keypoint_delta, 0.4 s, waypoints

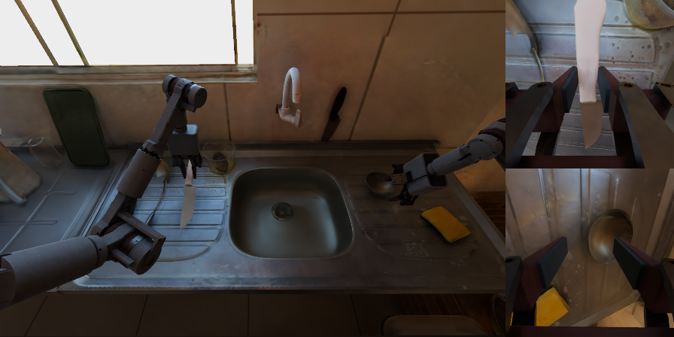R 415 575 465, 0 90 43, 0 -43 90, 55. L -213 576 537, -8 99 6, 100 8 4, 24. Base. Head 0 46. Camera 648, -1 72 70, 100 1 0

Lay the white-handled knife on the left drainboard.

R500500500500502496500498504 L513514490493497468541503472 B500500500 E500500
